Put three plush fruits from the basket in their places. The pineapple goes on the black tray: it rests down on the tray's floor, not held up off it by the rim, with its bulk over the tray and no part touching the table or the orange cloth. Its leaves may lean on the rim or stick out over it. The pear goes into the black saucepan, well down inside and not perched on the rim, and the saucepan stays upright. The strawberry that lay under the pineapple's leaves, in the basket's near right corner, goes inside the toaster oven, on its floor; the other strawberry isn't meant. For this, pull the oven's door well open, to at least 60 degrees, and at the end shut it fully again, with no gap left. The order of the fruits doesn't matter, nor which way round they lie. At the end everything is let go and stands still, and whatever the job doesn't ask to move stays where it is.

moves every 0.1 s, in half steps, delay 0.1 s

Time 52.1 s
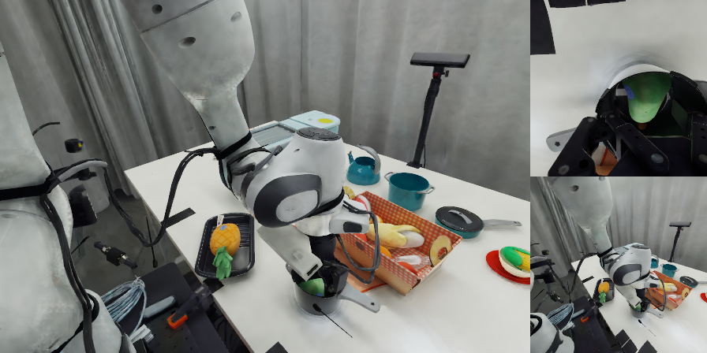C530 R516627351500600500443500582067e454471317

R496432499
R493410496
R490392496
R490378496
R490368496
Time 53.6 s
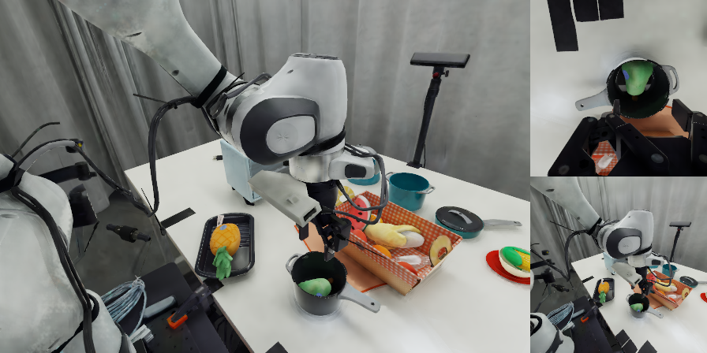C530 R515600350500600500443500582067e431465305

R506500506
R504500504
hold
hold
hold
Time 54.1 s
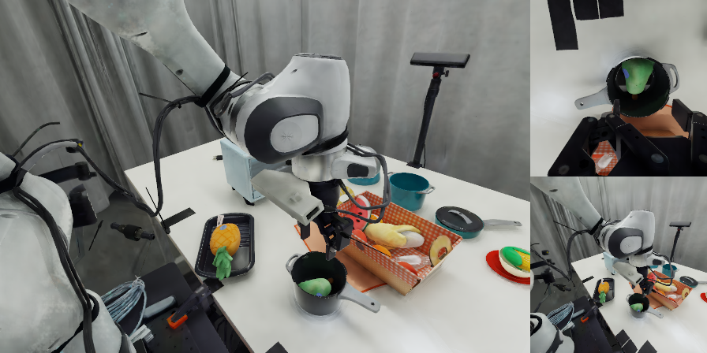C530 R516600351499600500443500582067e432465306

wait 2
R503498508501502501500e503500503
R509494537507502504500e516502515
R519492580513504510500e537506531
R526488631521504515500e563512547
R528488684533502524500e588520558
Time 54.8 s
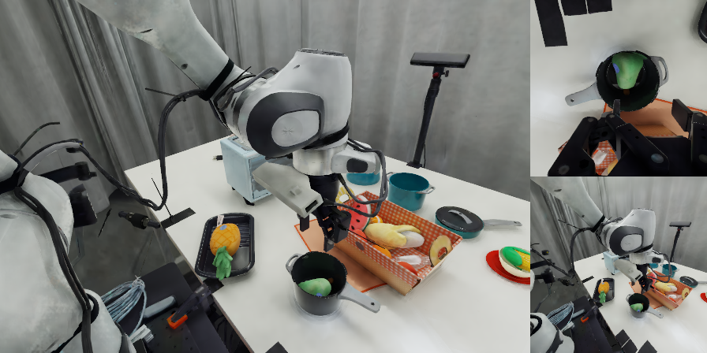C530 R516598358497600504445495583067e434465308

R521484727543500531500e611528564
R511474760553498538500e624538562
R500456777560498542500e632546554
R496432773566498545500e629550540
R497414746566500542500e619550524
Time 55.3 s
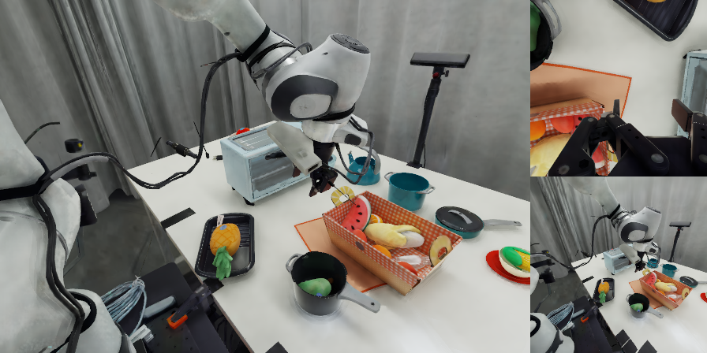C530 R514591404478591534451459577067e448469318

R504410697558500535500e601546514
R511430631543500525500e576536505
R515462568526500514500e550524501
R514488525513500507500
R513502504506498503500
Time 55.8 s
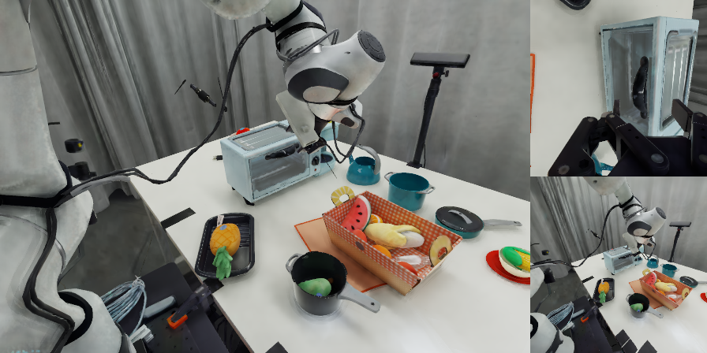C530 R513576435462572559462430561067e462475321

R510506496
R507506493
R508506491
R506506491
R504506493
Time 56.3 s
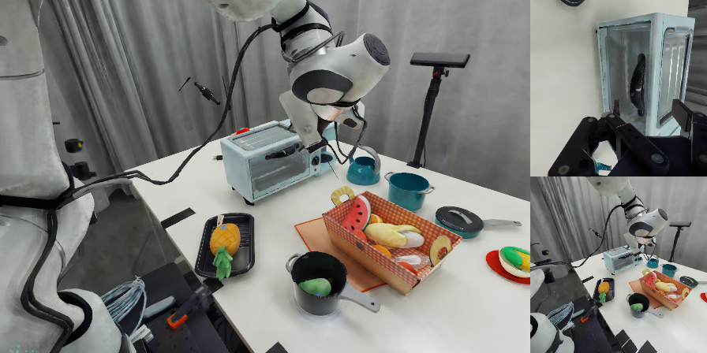C530 R514576436461570560462429559067e464476321

R501504496
hold
hold
hold
hold
R495518517503500503477
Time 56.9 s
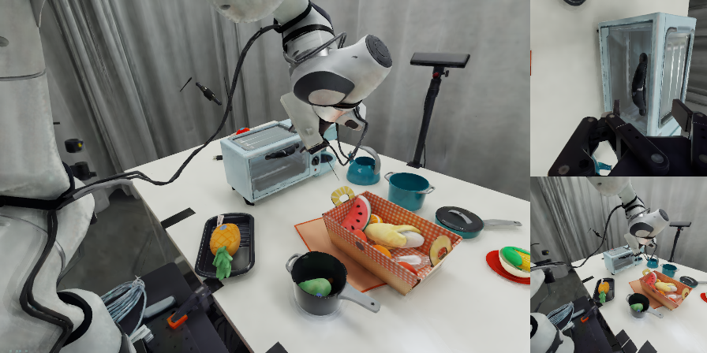C530 R514577435461570560462429559067e465477321

R492534534509498506477
R489550551513496507480
R492560565516496510490
R503548557513500507500
R505544558510502504500
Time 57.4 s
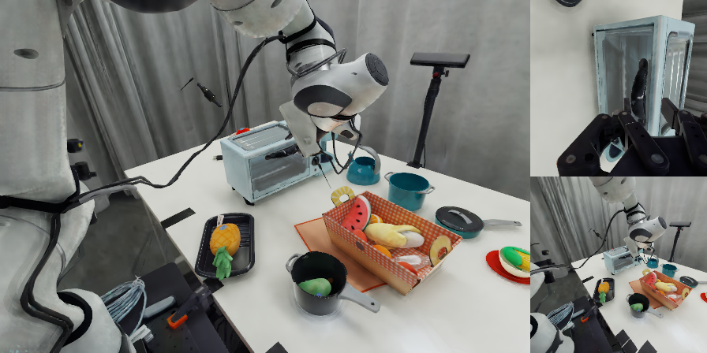C530 R510583440455565562464424553044e471481322

R503538557510504501500
R502534555508504500500
R502526544504504499500
R500524540
R502522535501504496500
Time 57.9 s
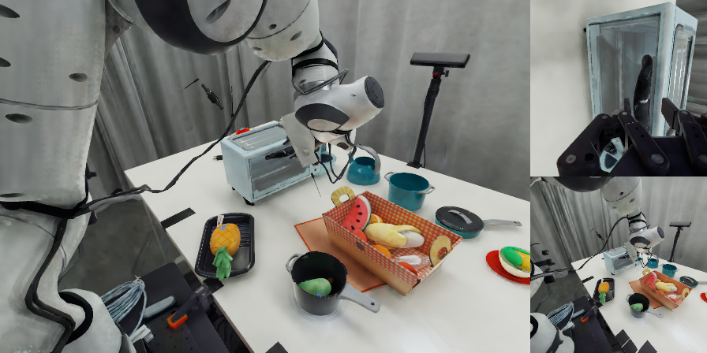C530 R509589446452560564466420550044e477486325

R502522533501504496500
R500522531500504494500
R502522530500506494500
R503522528500506494500
R502522527499506496500
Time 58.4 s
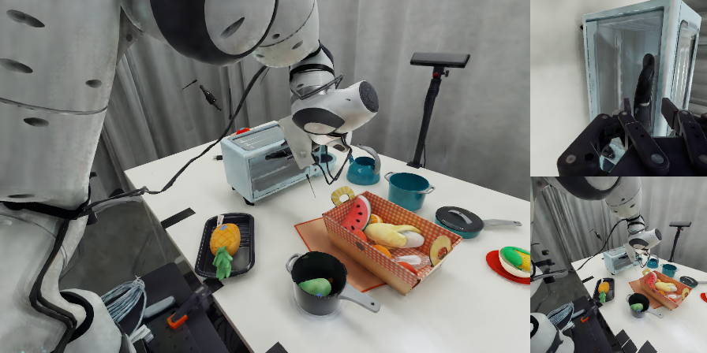C530 R508591449452560564465420549044e478488326

R502518524500504497500
R506516520500504497500
R509512517499506496500
R510512515499506496500
R509510514499506496500
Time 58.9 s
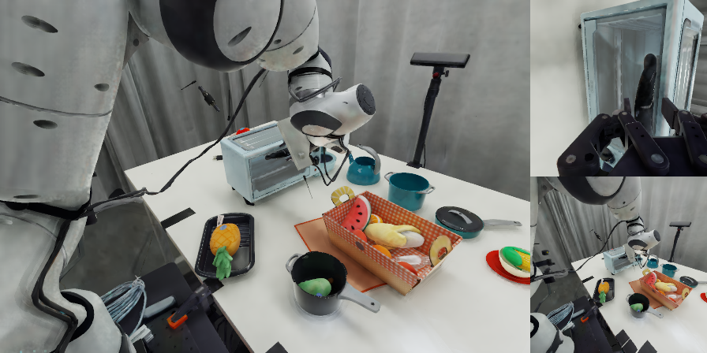C530 R507592451452560564466420549044e479489327

R509510514499506496500
R506508511
R504506507
R504504501
R504502499
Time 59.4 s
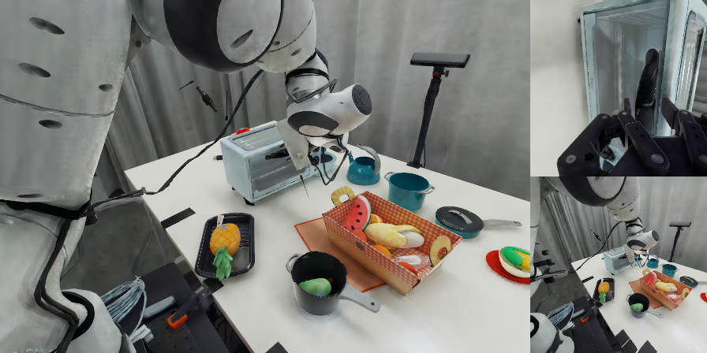C530 R507593453455561565465421550044e479490328

R504500499
hold
hold
hold
hold
hold
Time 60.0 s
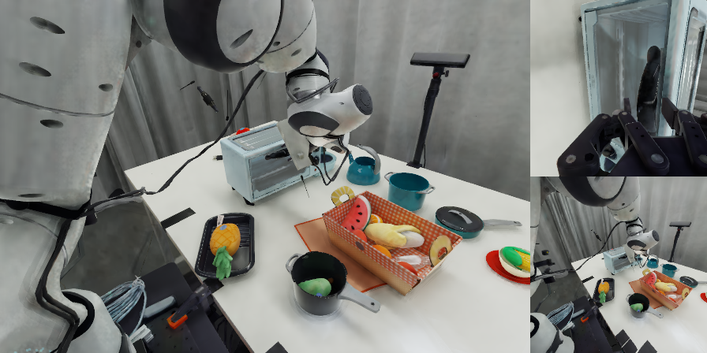C530 R508593453455561565465421551044e479490328

hold
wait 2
R499500499500498500460
R499500499500498500460
R499500499500498500460
R499500499500498500468
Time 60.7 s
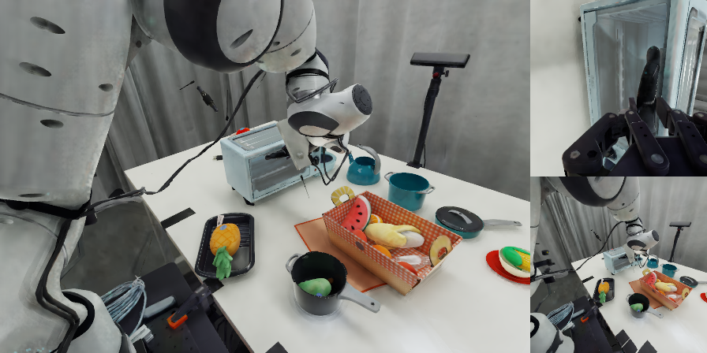C530 R508593453455561565465421551023e479490328

R503500494504498501476
R506502489507498504476
R515508476514498508476
R524514464520498514490
R522514466519498513490
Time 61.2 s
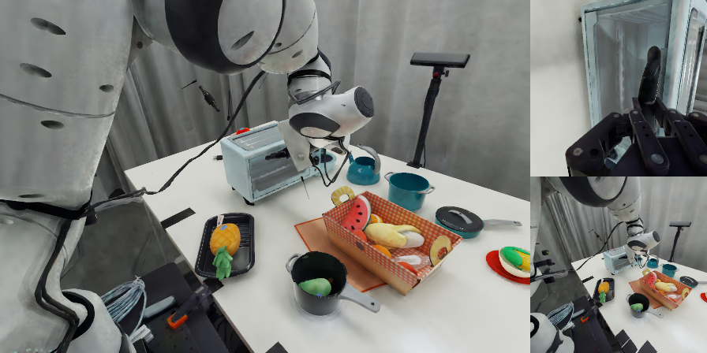C530 R508594452454559566467419549023e480490328

R524518462519498513490
R524520462516500510490
R525520463514500508490
R521520467513500507490
R518520470511500506490
